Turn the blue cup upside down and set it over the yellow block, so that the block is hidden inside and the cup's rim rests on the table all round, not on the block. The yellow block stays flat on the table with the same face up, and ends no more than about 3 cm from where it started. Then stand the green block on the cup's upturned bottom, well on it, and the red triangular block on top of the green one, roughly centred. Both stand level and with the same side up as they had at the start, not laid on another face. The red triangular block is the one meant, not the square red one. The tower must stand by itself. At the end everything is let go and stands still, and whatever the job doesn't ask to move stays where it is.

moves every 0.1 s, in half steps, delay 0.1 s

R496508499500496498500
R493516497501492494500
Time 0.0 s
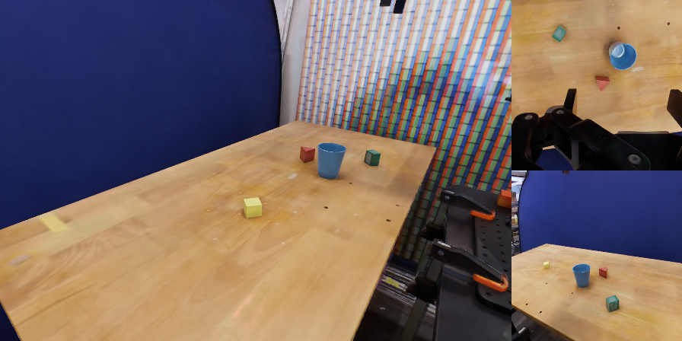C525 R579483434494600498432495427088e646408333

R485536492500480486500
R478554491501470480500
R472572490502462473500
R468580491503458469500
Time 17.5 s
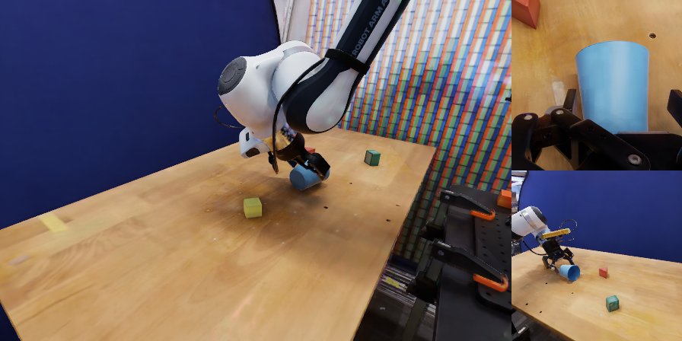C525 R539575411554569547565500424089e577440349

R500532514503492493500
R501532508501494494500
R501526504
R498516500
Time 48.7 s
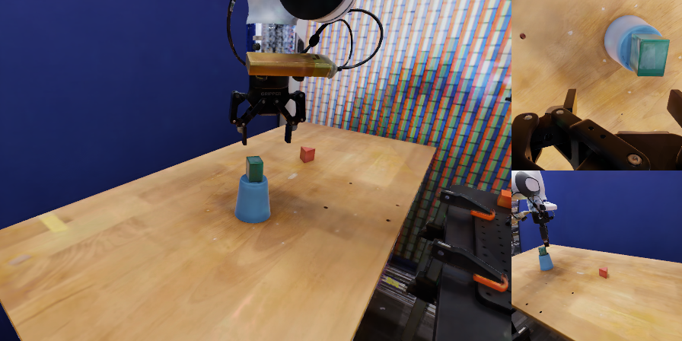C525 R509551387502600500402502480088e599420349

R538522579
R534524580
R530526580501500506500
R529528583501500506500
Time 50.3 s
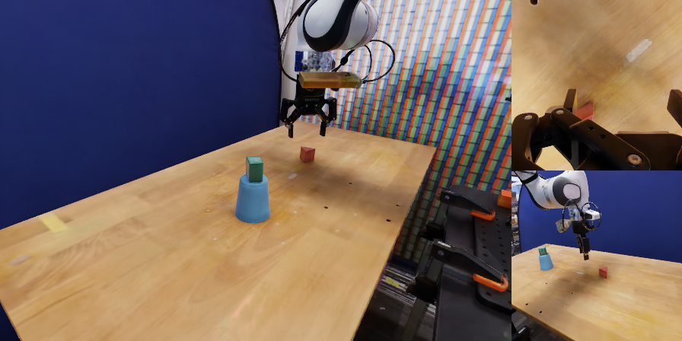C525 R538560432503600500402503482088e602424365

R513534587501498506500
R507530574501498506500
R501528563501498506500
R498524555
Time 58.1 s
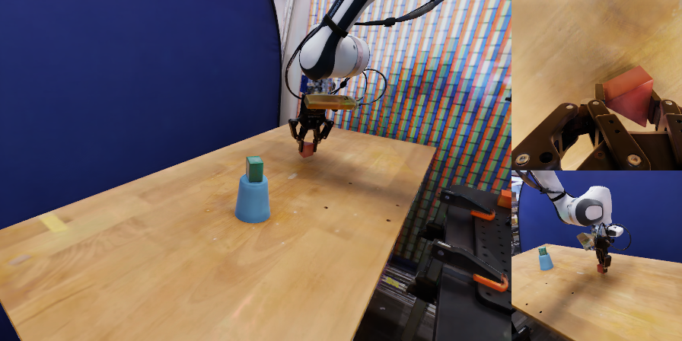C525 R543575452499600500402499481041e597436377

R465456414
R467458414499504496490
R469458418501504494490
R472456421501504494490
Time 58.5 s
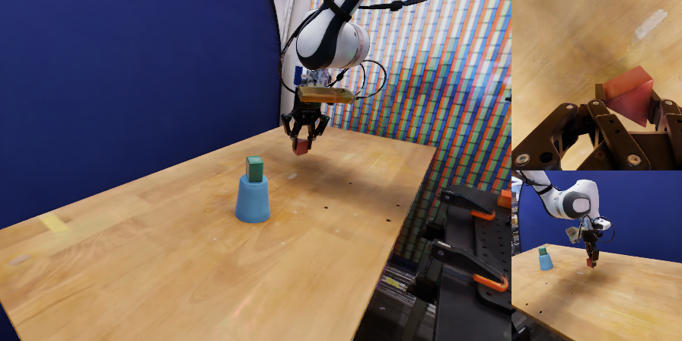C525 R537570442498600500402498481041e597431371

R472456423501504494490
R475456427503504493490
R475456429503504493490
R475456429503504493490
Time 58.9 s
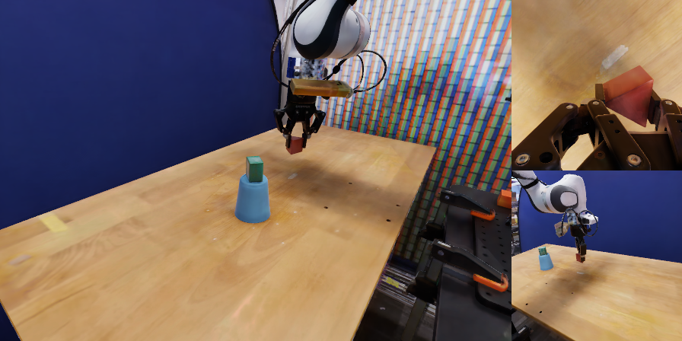C525 R530564428498600499402498481041e598426364

R473456427503504493490
R471456428503504495490
R471456428503504495490
R471458428503504495490
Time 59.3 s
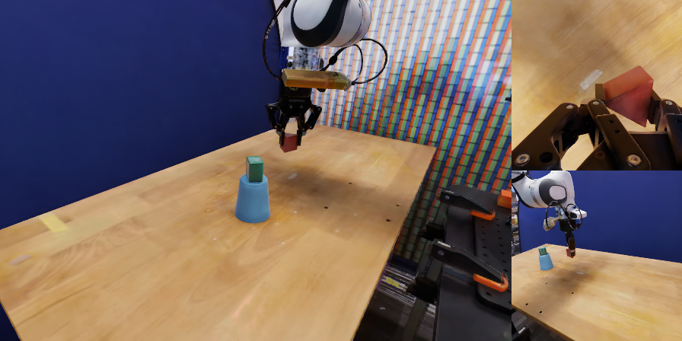C525 R524558416498600499402498481041e600423358

R471458429503504493490
R469458430503504493490
R467458430505504495490
R467458430505504495490
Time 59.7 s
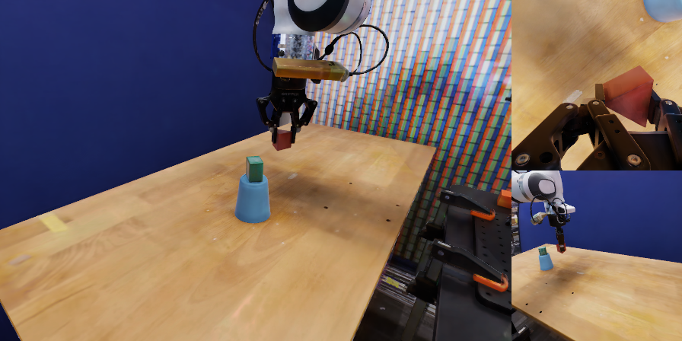C525 R518553404498600498402498482041e601420353

R467458430505504495490
R468460432503504495490
R466462432505504495490
R466470436505504495490
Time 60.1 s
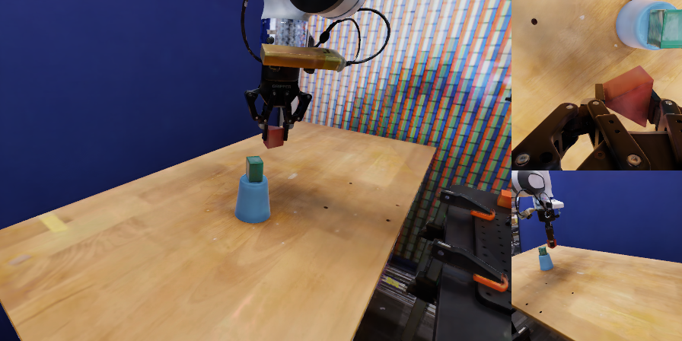C525 R512547392498600498402498481041e603418349

R467480442505504495490
R474488461505504495490
R478496473505504495490
R479500481505504495490
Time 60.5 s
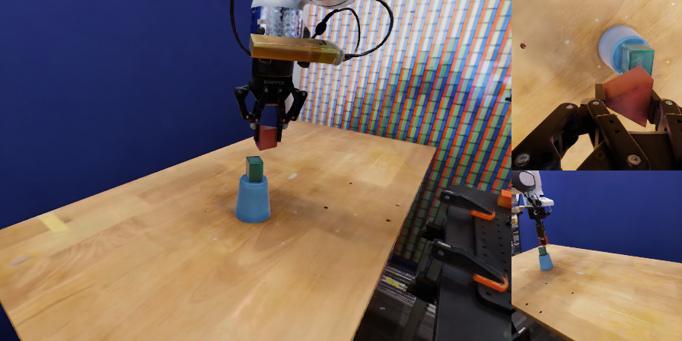C525 R508545381498600498402498481041e603417346

R477502483505504495490
R478504489505504495490
R481508493505504495490
R482514499505504495490
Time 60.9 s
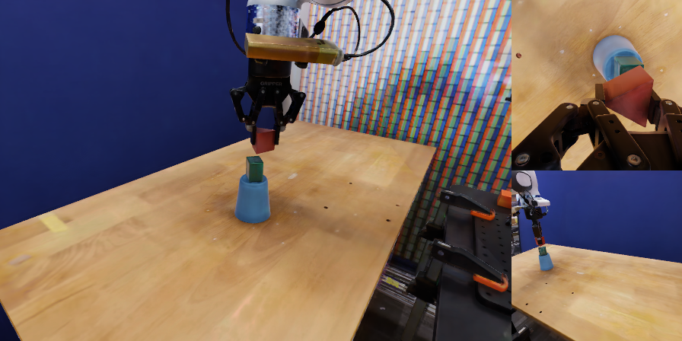C525 R506545377498600498402498481041e603417345

R482518503505504495490
R481520505505504495490
R481522507506504497490
R479522507508504497490
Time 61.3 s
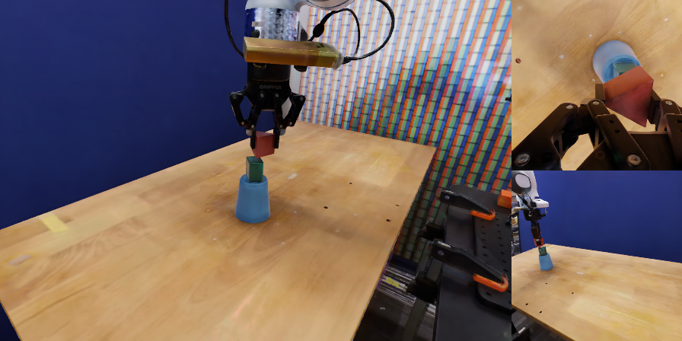C525 R506547376499600497402499481041e602418345

R477516509508504497490
R477512511508504499490
R475508512506504499490
R478506513506502499490
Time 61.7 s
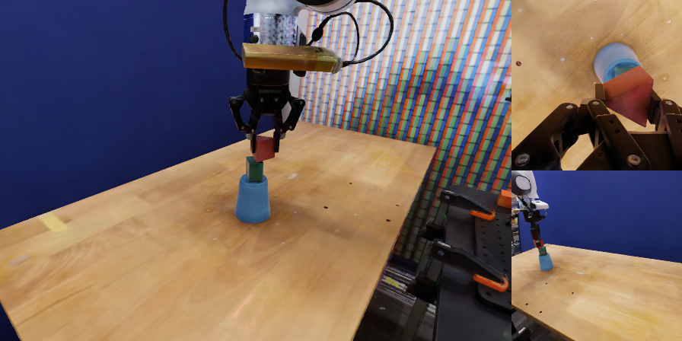C525 R506548375500600497402500482041e601418345

R478506513506502499490
R478508513506502499490
R481508511506504499490
R487508508
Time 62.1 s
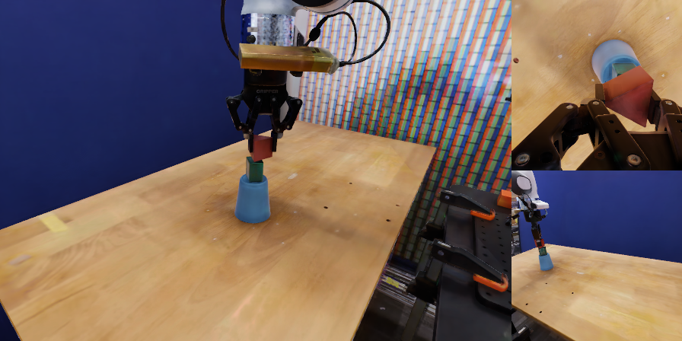C525 R505548376500600499402500482041e600419345

R492504503
hold
hold
R502496502
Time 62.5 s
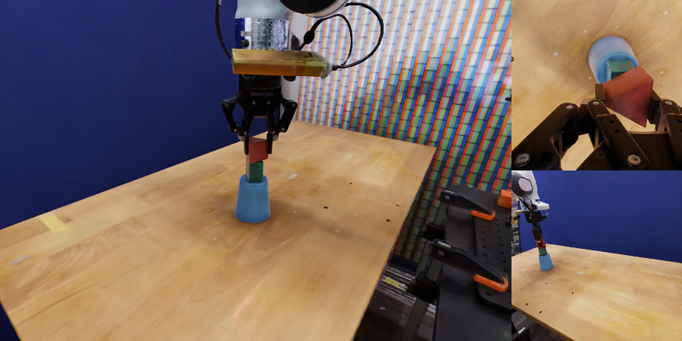C525 R503549376501600500401501483041e598420345

R504496501
R504498501
R504498501
R504498501
R504498499
R504498499
R504498497
R504498497
R504498497500498500540
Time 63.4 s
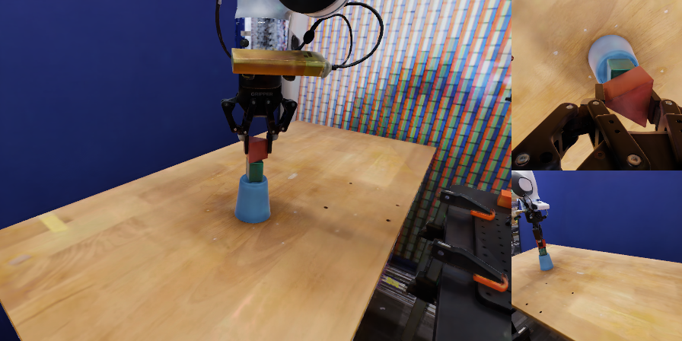C525 R503549377501600500401501483041e598420345

R504498499500498500540
R504498499500498500540
R504498499500500500540
R504498499500500500531
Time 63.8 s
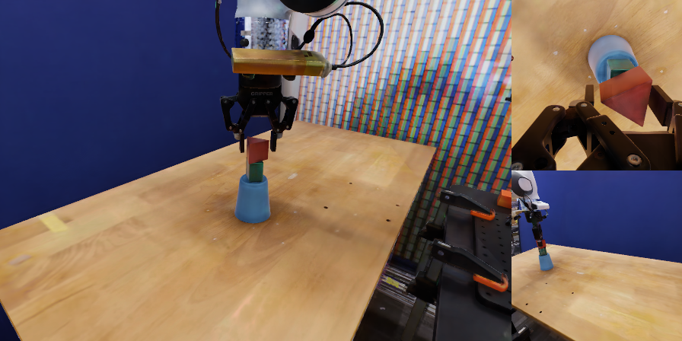C525 R503549377501600500401501483062e598420345

R502500500500500500522
R502500500500500500513
hold
hold
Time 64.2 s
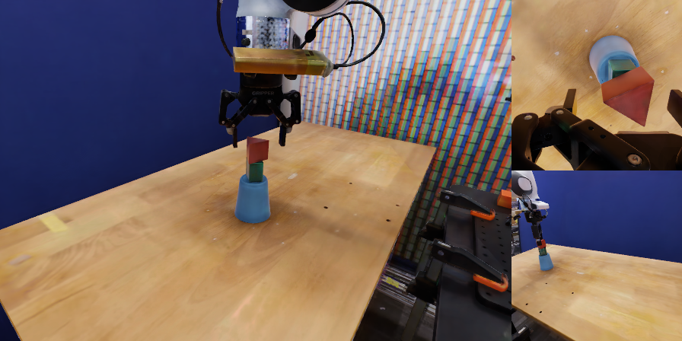C525 R504549377501600500401501483089e599420345

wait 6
R498492500
R498482500
R498458500
R500436500
R504416499
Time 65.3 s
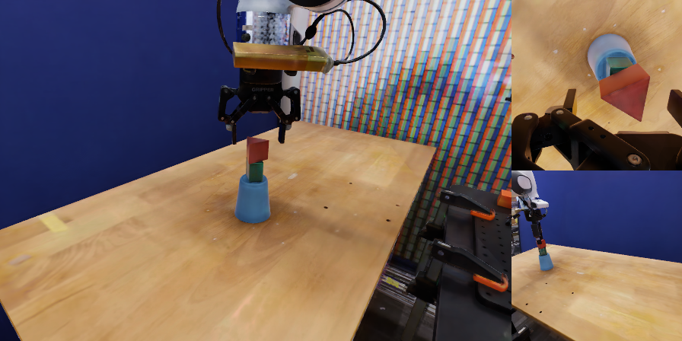C525 R503546377499600501401499483089e600419345

R506404497
R506414497
R506430497
R506460497
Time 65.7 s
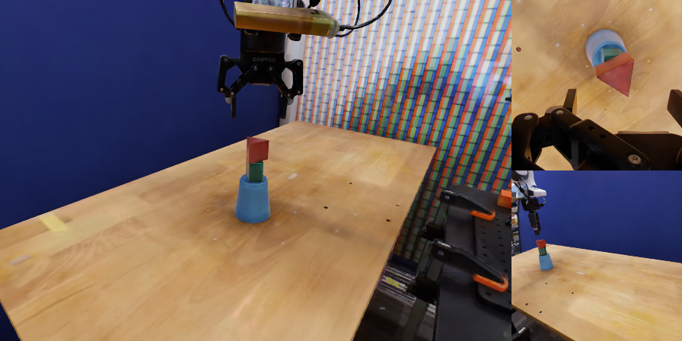C525 R503534377498600501401498483089e606416343

R506482499
R504496499497500494500
R502500500497500494500
R502500498497500494500
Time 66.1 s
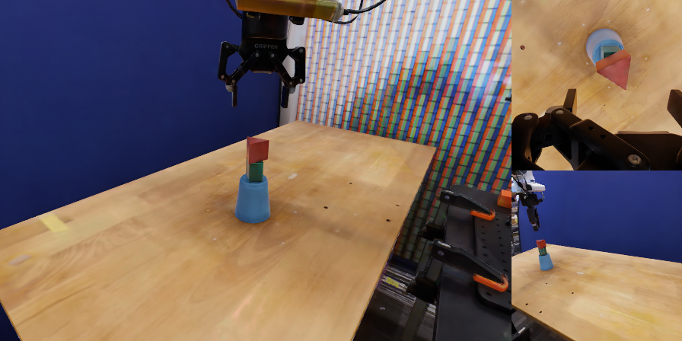C525 R503530377498600501401498483089e608415342

R502500498497500494500
hold
R496500499
R494502499
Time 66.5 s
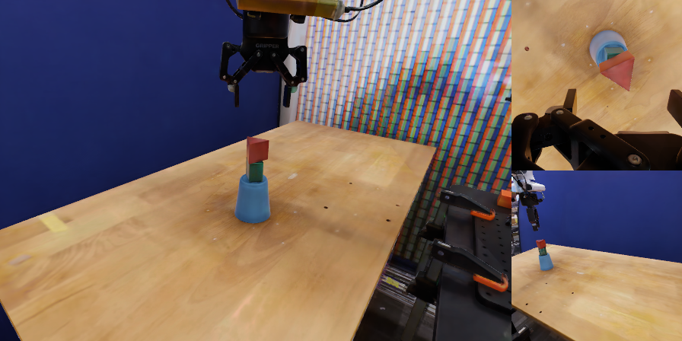C525 R504530377500600501401500483089e608415342

R494504499
R496506499
R496504499
hold
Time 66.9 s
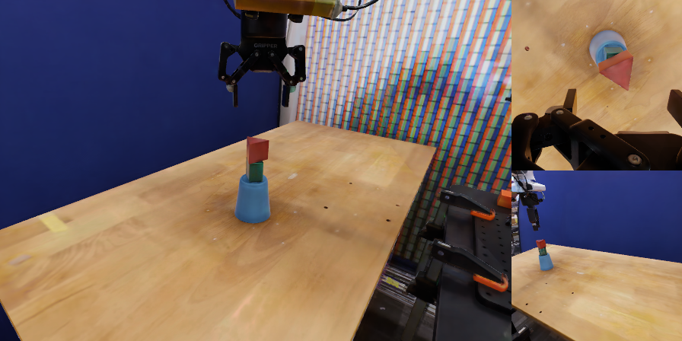C525 R504530377500600500401500483089e607415343

hold
hold
hold
hold
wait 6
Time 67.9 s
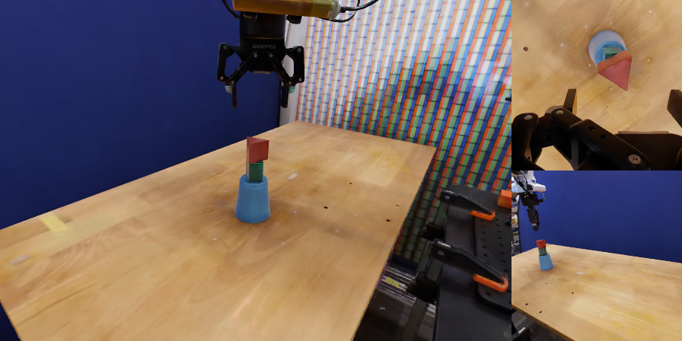C525 R503530377500600500401500483089e607415343

hold
hold
hold
hold
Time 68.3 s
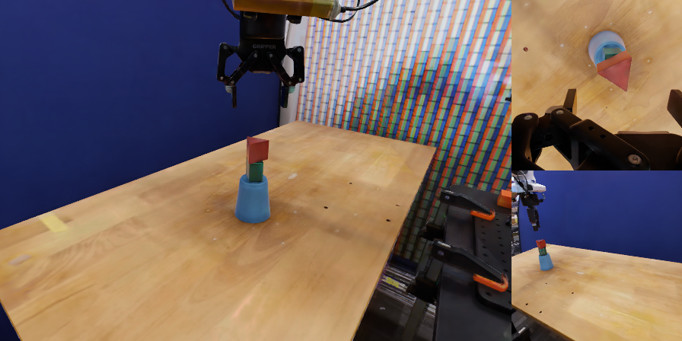C525 R503530377500600500401500483089e607415343

done
